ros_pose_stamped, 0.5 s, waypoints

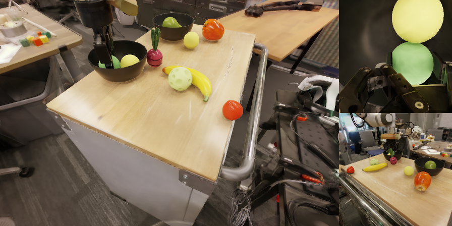R 741 115 40, 0 -3 -100, -57 82 -3, 55. Camera 407 443 300, 27 -62 -73, -91 -40 0
pose: {position: {x: 0.7407, y: 0.1146, z: 0.0395}, orientation: {x: 0.296, y: -0.955, z: 0.014, w: 0.003}}
gripper: {position: 0.0555}

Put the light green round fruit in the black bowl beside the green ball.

pose: {position: {x: 0.7450, y: 0.1154, z: 0.0329}, orientation: {x: 0.309, y: -0.951, z: -0.001, w: 0.000}}
gripper: {position: 0.0698}
